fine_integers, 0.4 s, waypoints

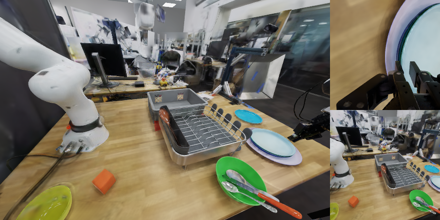R 439 -215 56, 18 41 -89, 34 83 45, 18. Camera 272 552 469, 80 -25 -55, -28 -96 2
43932,-21474,5629,5762,29093,6889,1761

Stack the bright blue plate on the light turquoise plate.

46502,-24023,11119,6505,28986,6655,1695
